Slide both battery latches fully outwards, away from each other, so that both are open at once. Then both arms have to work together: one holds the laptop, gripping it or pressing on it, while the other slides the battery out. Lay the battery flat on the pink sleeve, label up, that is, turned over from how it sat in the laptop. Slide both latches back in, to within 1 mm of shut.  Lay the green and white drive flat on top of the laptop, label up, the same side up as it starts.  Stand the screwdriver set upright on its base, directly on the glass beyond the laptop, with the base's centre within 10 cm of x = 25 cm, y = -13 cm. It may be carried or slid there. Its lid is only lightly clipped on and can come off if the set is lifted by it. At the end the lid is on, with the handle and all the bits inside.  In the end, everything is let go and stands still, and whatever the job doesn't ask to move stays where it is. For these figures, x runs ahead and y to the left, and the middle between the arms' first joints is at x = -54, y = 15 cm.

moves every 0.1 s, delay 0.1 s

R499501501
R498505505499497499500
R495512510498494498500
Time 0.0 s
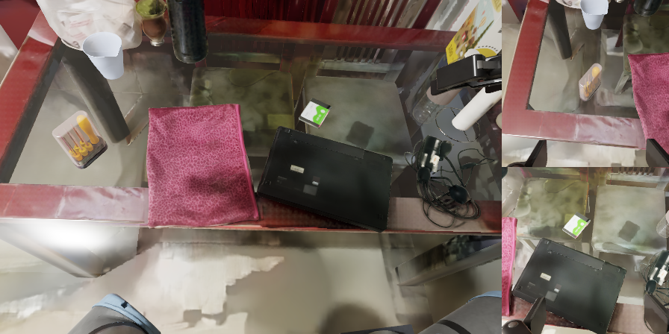C560 R585590338492587548599503511087 L407590318495588548600501509088

R492520517497490497500
R490529523496486496500
R488539529495482495500
R487548534494479494500
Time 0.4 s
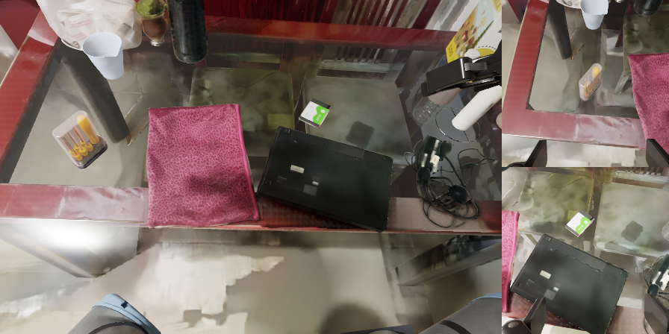C560 R583595342490589545598501520087 L407590318495588548600501509088

R487557538493475494500
R488565541493473494500
R490572542493470495500
R493578541493468496500
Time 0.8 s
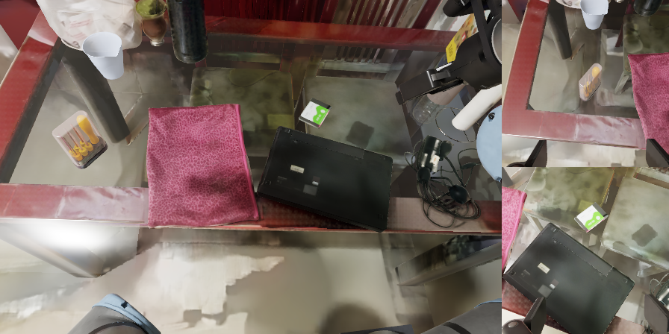C560 R580609351486592537592497540087 L407590318495588548600501509088

R496583540494467497500
R500587537495466498500
R503590533496466500500
R506591529497466501500
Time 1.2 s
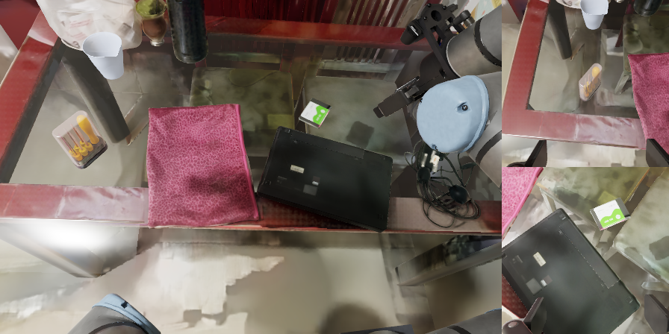C560 R579629361480594528577498564087 L407590318495588548600501509088

R508590524498467503500
R509587519499468504500
R511583514501470505500
R511578509502472505500
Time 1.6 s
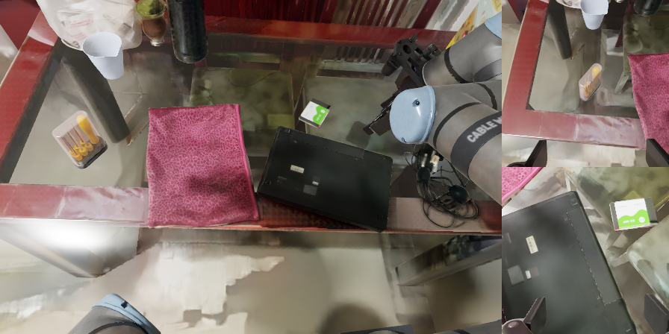C560 R580650367471594519557500582087 L407590318495588548600501509088

R511571505502475505500
R511563502503478505500
R510553500503482505500
R508543499503486504500
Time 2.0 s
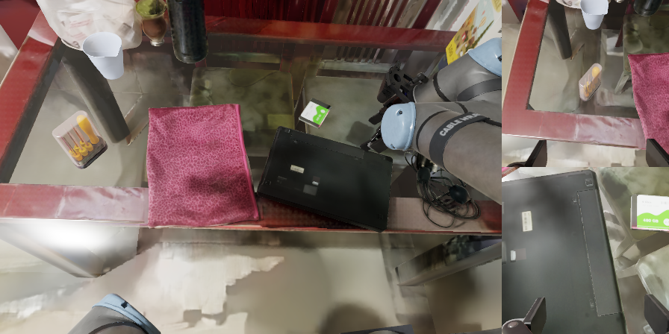C560 R583666368464592514539501592087 L407590318495588548600501509088

R506531499502490503500
R504520499501493502500
R502512500500496501500
R501506500
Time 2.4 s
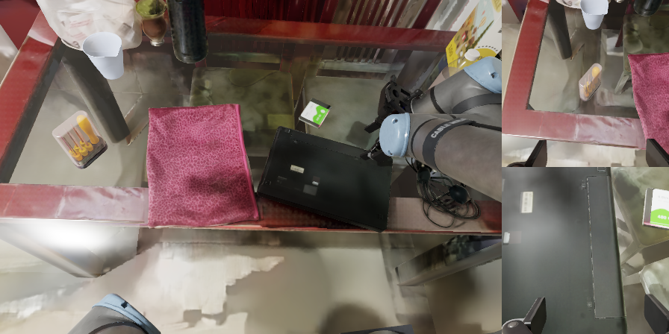C560 R584673368460591513531500595087 L407590318495588548600501509088

R500503500
hold
hold
hold
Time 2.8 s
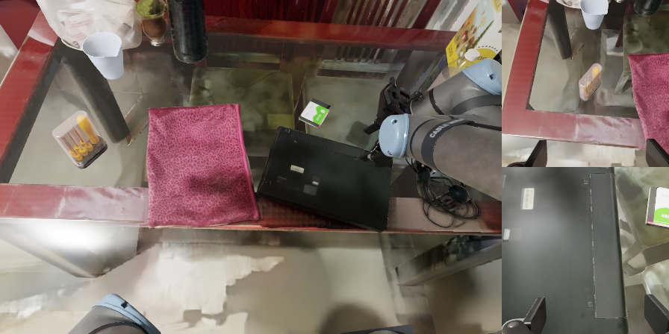C560 R584674368460591512530500595087 L407590318495588548600501509088

L501500503500501500500
L503500511499506500500
L507501524499512500500
L513502541498521501500
L522505559498529501500
L534511576497538502500
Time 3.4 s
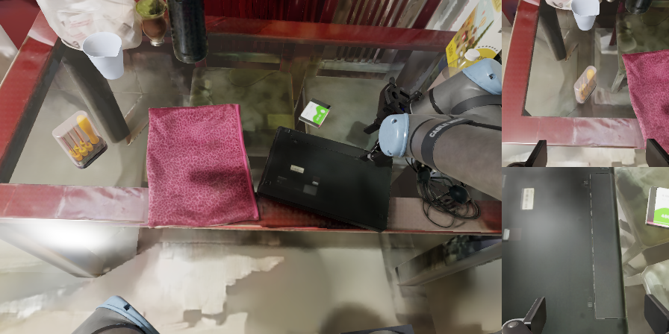C560 R584674368460591512530500595087 L409590325500588547600501498088

L549519593497545502500
L568531606496551502500
L558527585497541501500
L576538591497545501500
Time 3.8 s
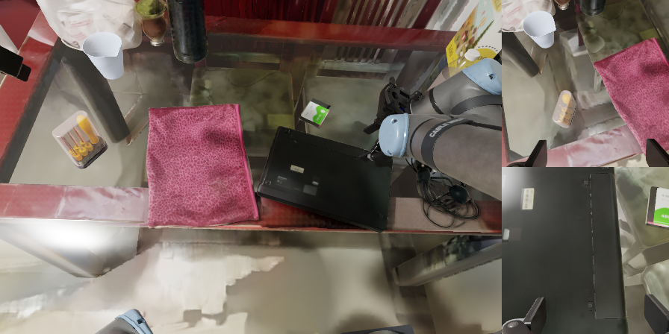C560 R584674368460591512530500595087 L421595347515590541592502461088

L597551594498548501500
L582543575499539501500
L607558579499545501500
L583546556499533501500
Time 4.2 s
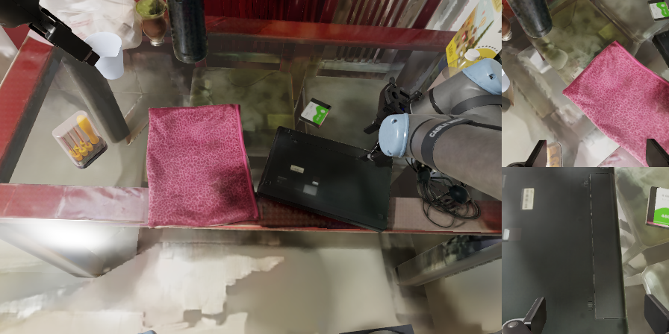C560 R584674368460591512530501595087 L440605367528591532573502432088

L610562559499540501500
L586549543499530501500
L615567544499537500500
L591553532499529500500
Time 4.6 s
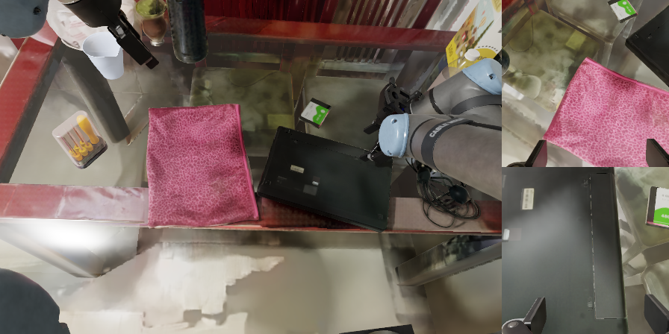C560 R584674368460591512530501595087 L463618380535591522550501413088

L620572530499536500500
L594556520500528500500
L620575515500534500500
L593558508500526500500
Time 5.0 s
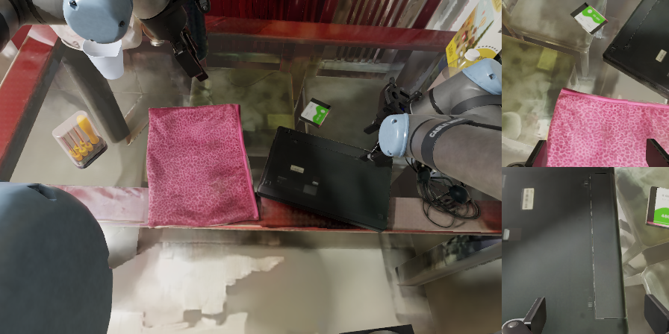C560 R584674368460591512530500595087 L488633387540591511525501403088

L615574501500531499500
L588557498500524499500
L606571490499528499500
L614579481499530499500
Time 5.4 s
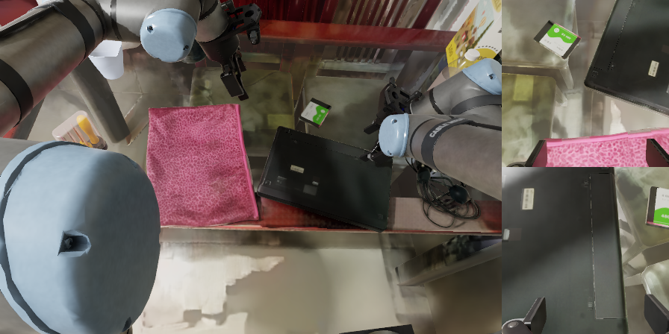C560 R584674368460591512530500595087 L512649388541591501502501400088

L593564483499524500500
L592566477500524499500
L580559476500521499500
L565548479500517499500
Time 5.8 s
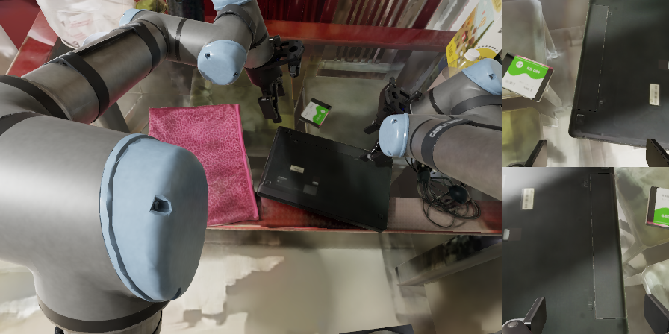C560 R584674368460591512530500595087 L536665383541591492481500402088

L546534484500512500500
L528521490500508500500
L515511495500504500500
L507506498
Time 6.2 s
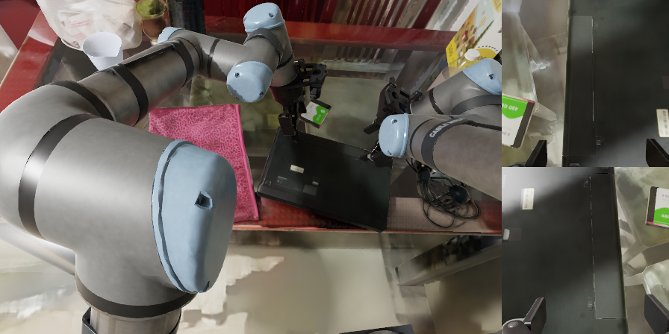C560 R584674368460591512530500595087 L546673380540591488471500404088

L503503499
L502502500
hold
hold
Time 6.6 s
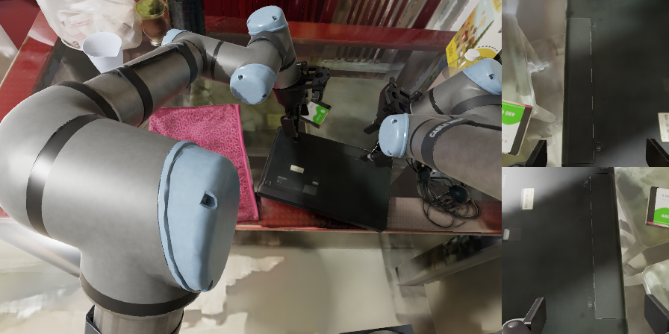C560 R584674368460591512530500595087 L547674379540591488471500404088

hold
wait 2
R500502500500500500460 L499501499500500500460
R500505500500500500460 L499504499500500500460
R500509500500500500460 L498508498500500500460
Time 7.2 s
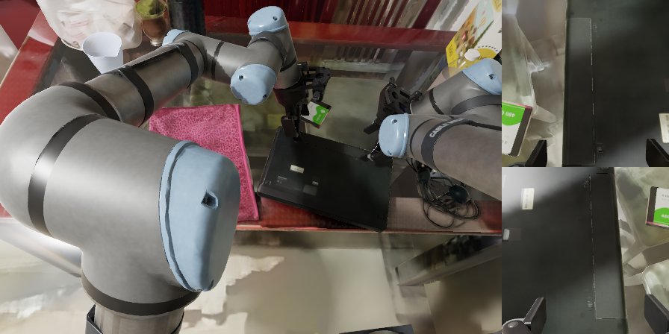C560 R584674368460591512530500595087 L547674380540591488471500404087

R499512499 L498512498
R499511499500500500460 L498511498500499500460
R499512499500499500460 L498512498500499500460
R499512499500499500460 L497512498500499500460
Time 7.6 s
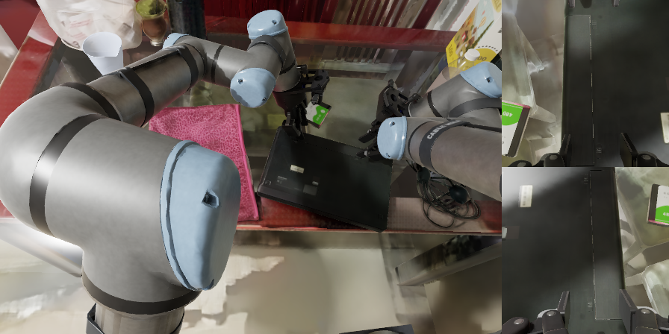C560 R584676368460591512530500595047 L547676379540591488471500404048

R499512499500499500460 L497511498499499500460
R499512499500499500460 L497511498499499500466
R499511499500500500469 L497511498499499500481
R499511499500500500484 L498510498500500500492
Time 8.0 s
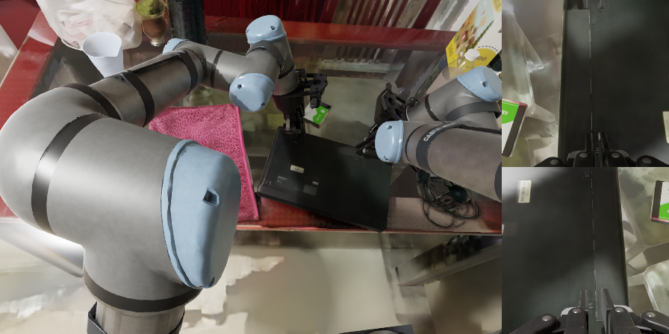C560 R584679368460591512529500596007 L547679379540591488471500404007

R499509499500500501492 L498509498500500500493
R499508499500500501495 L498508499
R499508499 L498508499
R499507499 L498508499
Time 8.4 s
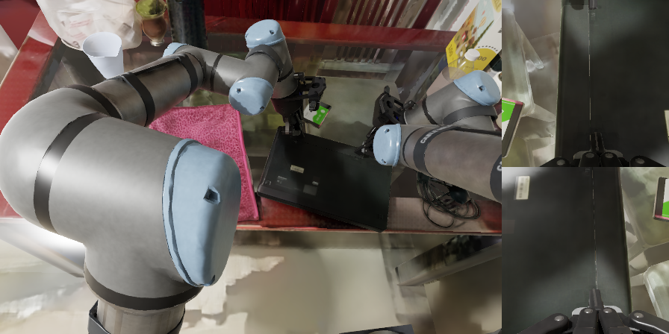C560 R584681367460591512529500596000 L546681378541591488471500404000

R499507499 L498507499
R499507499 L498507499
R499506499 L498506499
R499506499 L498506499
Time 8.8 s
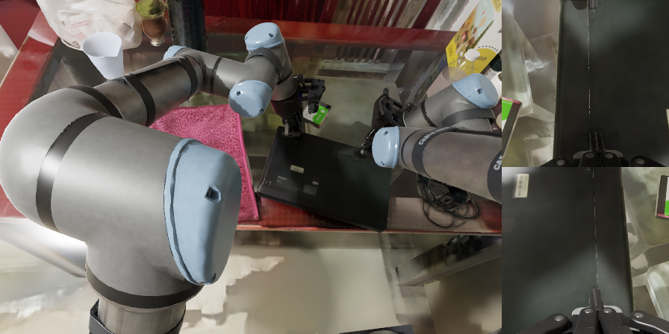C560 R584682367460591513529500596000 L546682378541591488471500404000

R499505499 L498505499
R500505499 L498505499
R499505499 L498505500
R499505500 L499505500
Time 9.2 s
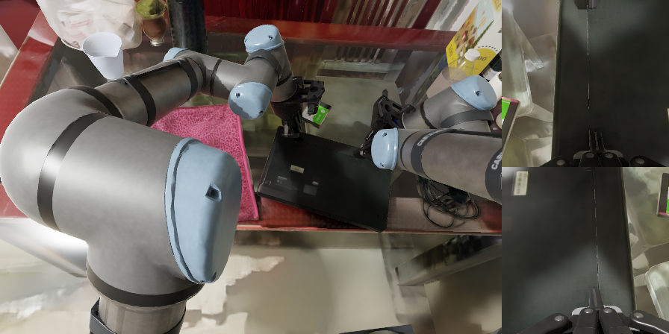C560 R584683367460591513529500596000 L546683378541591488471500404000

R499505500 L499505500
R499505500 L499505500
R499505500 L499505499
R500505499 L499505499
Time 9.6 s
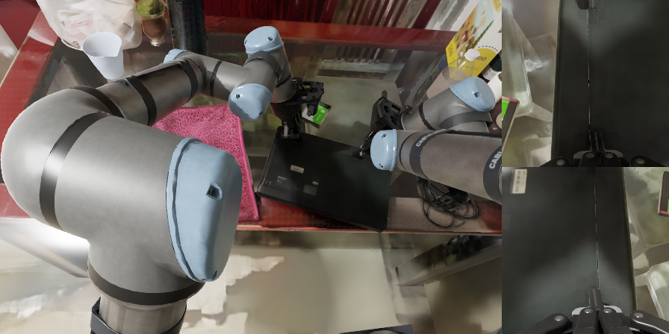C560 R584684367460591513529500596000 L546684378541591488471500404000

R500505499 L499505499
R500504499 L499504499
R500503499 L499503500
R500502500 L499502500
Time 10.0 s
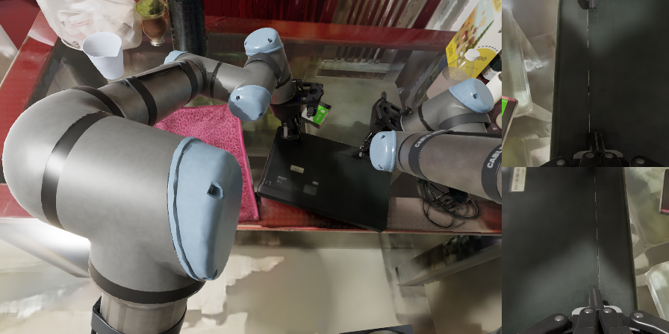C560 R584685367460591513529500596000 L546685378541591488471501404000

L499502499
L499502499
L499502499
L499502499
L499502499
L499502499
L499502499
L499502499
L499502499
L499502499
L499502499
R500501500 L499502499
R500502500 L499502499
R500502500 L499502499
R500503499 L499502499
R500503499 L499502499
R500503499 L499502499
R500503499 L499502499
R500503498 L499502499
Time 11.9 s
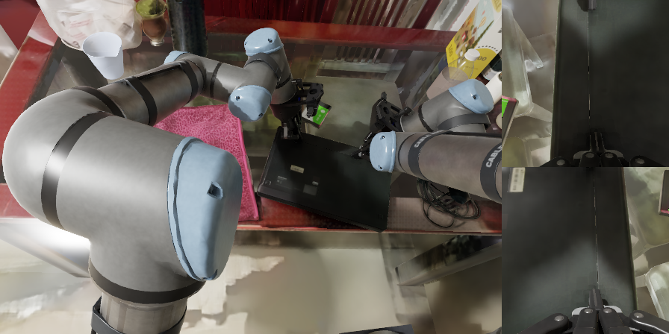C560 R584685368459590513529499596000 L546685378541591488471501404000

R500503498 L499502499
R500503498 L499502499
R500502498 L499502499
R500503498 L499502499
R500503498 L499502499
R500503498 L499502499
R500503498 L499502499
R500503498 L499502499
R500503498 L499502499
R500502498 L498502499
R501502498 L498502499
R502502498 L497502500
R503502497 L496502500
R505502497 L494502500
R506502496 L493502501
R507502496 L492502501
R507502496 L492502501
R506502496 L492502501
R505502497 L493502501
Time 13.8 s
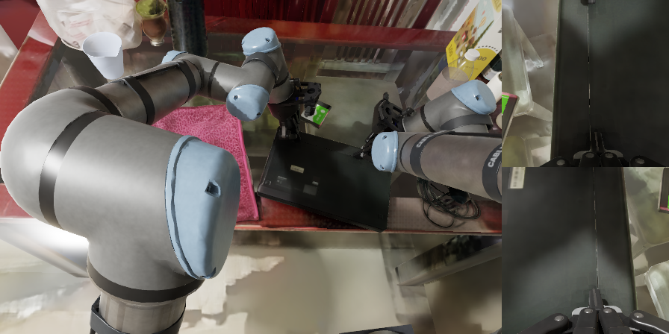C560 R585685367459590513529499596000 L545685379541591488471501404000

R504502497 L495502500
R503502497 L495502500
R503499497 L496499500
R502496498 L497496499
R502491496 L497492499499499501540
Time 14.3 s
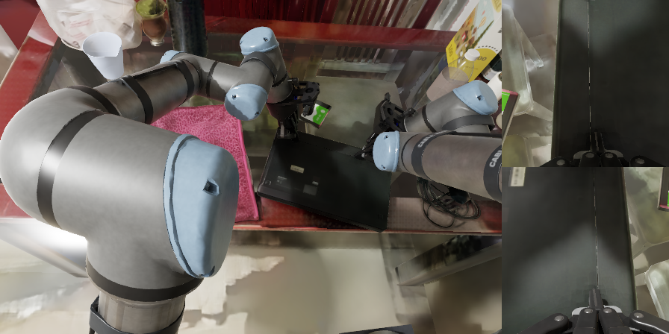C560 R586685367459590513529500596000 L544685379541590488471501404000

R502487494 L499487500499499501540
R501483493 L500484501500499500540
R501482490 L502481502500499500540
R502482487 L502481502500500500538
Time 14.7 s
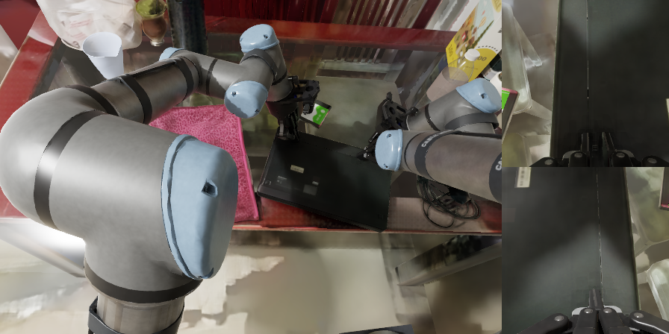C560 R586682365459590512529500596000 L544683379540591488472500404030

R502482485 L503481502500500500523
R502485488 L503485502500500500513
R501489491 L502488501500500500512
R501492493 L501492501
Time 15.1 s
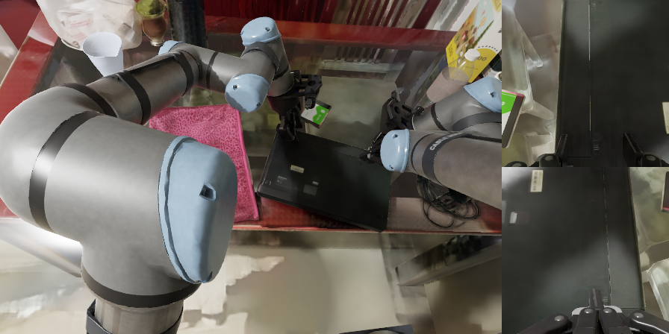C560 R586679362459590512529500596000 L544679379540591488472499404054

R501494495 L501494501
R501495496 L501495501
R501495497 L501496500
R500496497 L501496500
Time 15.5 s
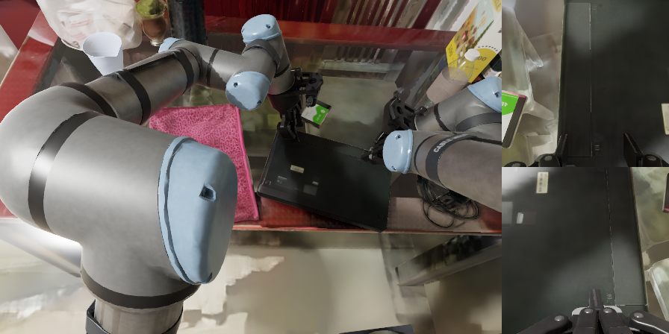C560 R587678361459590512529500596000 L544678379540591487472499404053

R500497498 L500497500
R500498499
hold
hold
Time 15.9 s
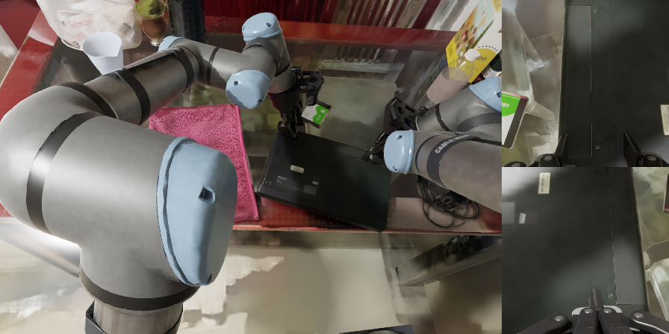C560 R587677361459590512529500596000 L544677379540591488472499404053

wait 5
L502502500
L505503500
L510505499498500500500
L515506499497500501500
L519507499496500501500
R500500499 L521508499495500501500
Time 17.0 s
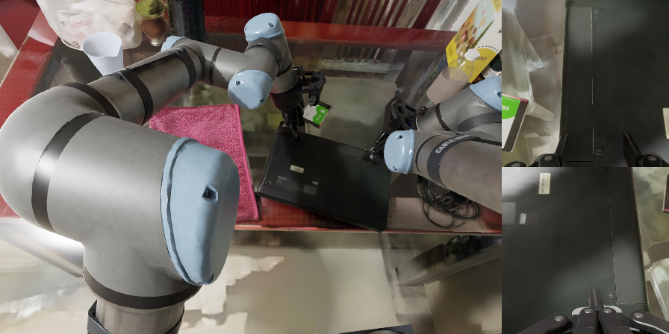C560 R587677361459591512529500596000 L547678380540591487472498404053

R501504497 L521508499495500502500
R501507495 L521508498494500502500
R502511492 L522508498494500502500
R502515490 L522508498494500502500
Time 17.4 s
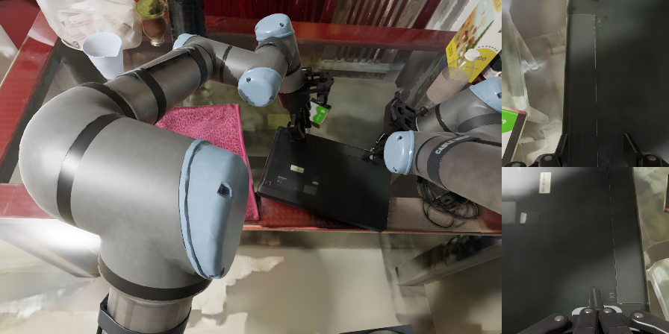C560 R587678360459591512529500596000 L552680379539591483472494404053

R503517489 L522509498495500501500
R503518488 L522508498495500501500
R502518489 L522508498495500501500
R502517490 L521508498495500501500
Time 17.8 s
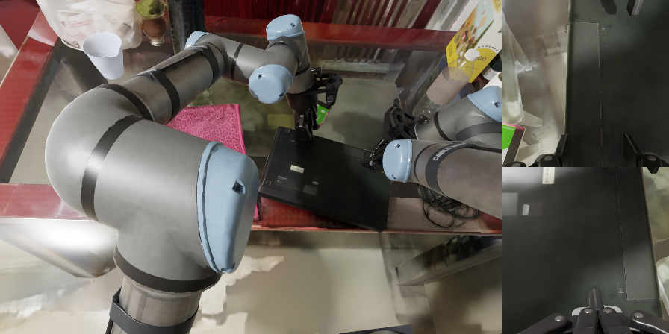C560 R587681357459591512530500596000 L557682379538590479472489405053

R501513493 L517507499496500501500
R501511495 L516506499496500501500
R501509497 L514506499496500501500
R501508498 L514506499496500501500
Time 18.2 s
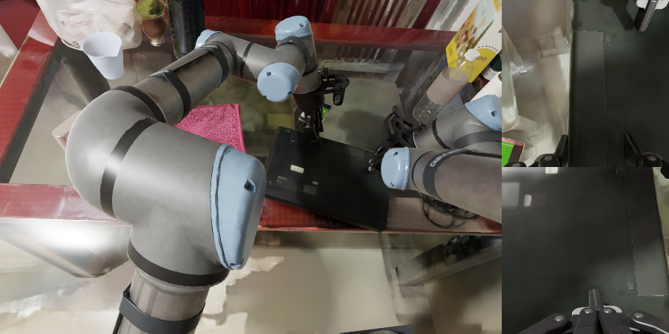C560 R588684356459591512530500596000 L560683379537590476472486405053

R500506499 L512505498497500501500
R500505499 L511505498
R500503499 L511504498498500501500
R500503499 L510504499
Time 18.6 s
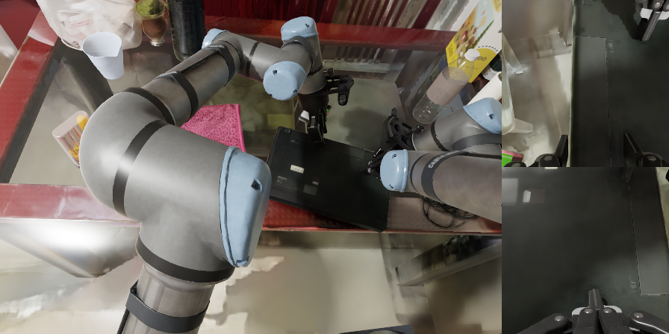C560 R588686356459591513530500596000 L563684379536589474472484405053

R500502499 L510504499497500501500
R500502499 L508504499
R500502499 L508504499
R500502499 L508504499
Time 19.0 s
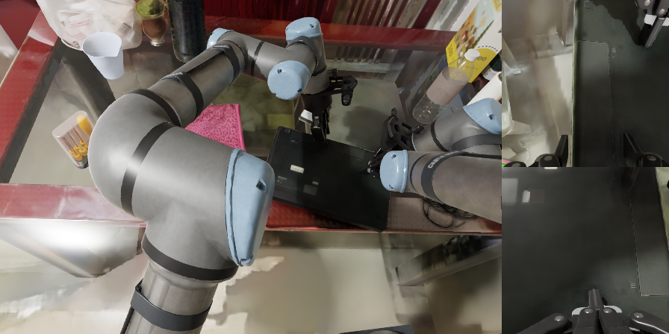C560 R588686356459590513529500596000 L565685379536589472472482406053

R500502499 L507503499
R500502499 L507503499498500500500
R500502499 L506503499
R501502499 L506503499
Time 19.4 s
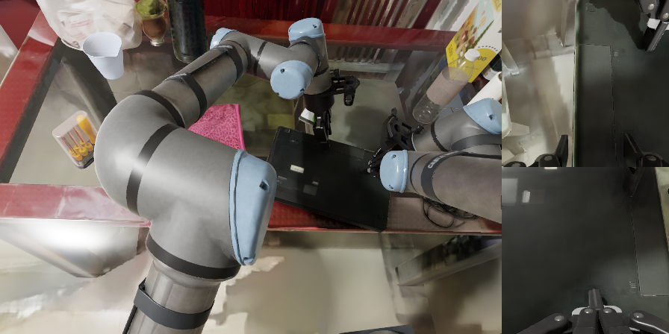C560 R588686356459590513529500596000 L567685379536589472472481406053

R501502499 L506503499
R501502499 L505503499
R500502499 L504503499
R500502499 L503504499
